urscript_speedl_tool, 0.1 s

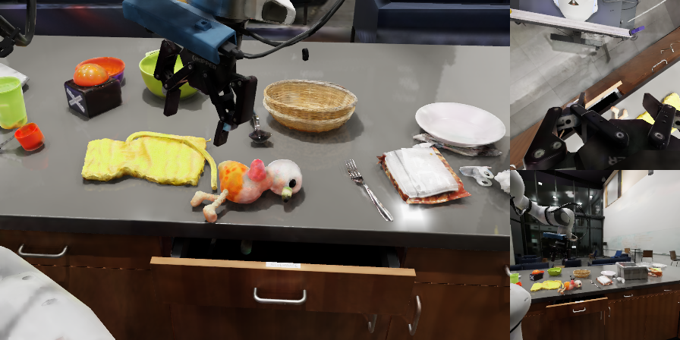R -83 367 609, -24 97 -7, -79 -15 60, 88. Camera 688, 0 58 81, 100 0 0

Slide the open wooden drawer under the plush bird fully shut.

speedl(in_tool([-0.125, -0.084, 0.117, 0.10, -0.04, -0.11]), a=5)
rq_move(0)
